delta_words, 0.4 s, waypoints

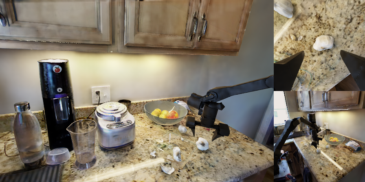R 360 421 588, 7 99 15, 92 0 -39, 81. Camera 502, 2 31 95, 100 -5 0

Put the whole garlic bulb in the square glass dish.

R right 6 up 1 away 2 cw 3 open 1
